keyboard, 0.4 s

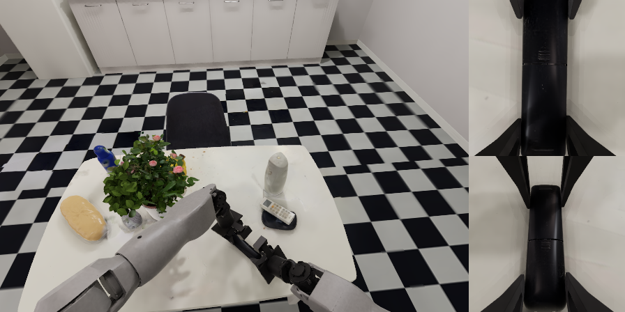R 74 839 270, -56 66 51, 67 0 74, 36. L 0 848 338, 33 90 -29, -66 0 -75, 38. Base. Camera 862, 0 75 66, 100 0 0

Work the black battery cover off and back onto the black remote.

R> d25 r2 s24 l1 x3 L> d1 f2 x38
